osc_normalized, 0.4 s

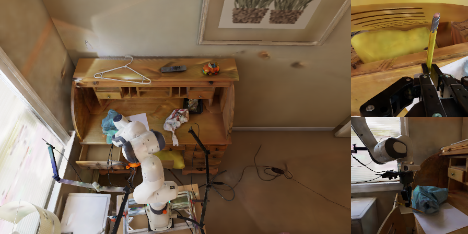R 485 139 273, -2 -19 -98, 40 90 -19, 6. Camera -377 -51 1838, 56 -8 -83, -14 -99 1

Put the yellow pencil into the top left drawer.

[-0.311, 0.621, -0.033, -0.013, -0.040, 0.245, 0.99]
